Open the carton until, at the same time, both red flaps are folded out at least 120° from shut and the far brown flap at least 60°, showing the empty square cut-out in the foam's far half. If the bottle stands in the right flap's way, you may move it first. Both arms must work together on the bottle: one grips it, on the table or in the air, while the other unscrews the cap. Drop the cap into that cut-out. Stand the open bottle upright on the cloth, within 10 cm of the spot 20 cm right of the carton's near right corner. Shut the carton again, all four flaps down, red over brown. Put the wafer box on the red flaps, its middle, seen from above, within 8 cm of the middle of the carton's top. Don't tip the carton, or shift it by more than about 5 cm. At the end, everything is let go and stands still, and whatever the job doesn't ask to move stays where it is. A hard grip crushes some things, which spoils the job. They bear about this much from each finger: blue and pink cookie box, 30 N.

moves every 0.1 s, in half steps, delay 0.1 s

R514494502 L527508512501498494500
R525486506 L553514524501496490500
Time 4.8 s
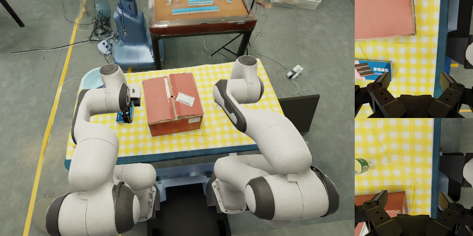C562 R561724381500600497504497400085e567638265 L435723374501600500508500400085e444638256

R537480507 L580522534502496484500
R550476507 L595532540500494484500
R556476504 L603540545499494482500
R556476502 L600544546499494482500
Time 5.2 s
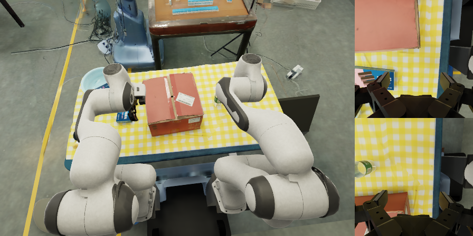C562 R564722383500600499504499400085e567638265 L444724377508600503510502401085e443638257

R554478502 L600544546497494481500
R554478502 L599540546497494481500
R554478502494498497500 L599538546497494481500
R554480504494498497500 L598534548499494482500
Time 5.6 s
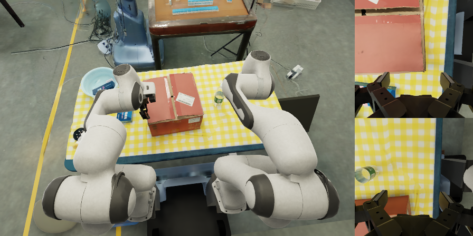C562 R571718384500600500504500400085e567638265 L458729383516599504512502401085e441635264

R554480504494498499500 L600534550499492482500
R552482505492500499500 L594532548498492484500
R542488504492500499500 L574528537496494487500
R530496502492498497500 L564526533496496487500
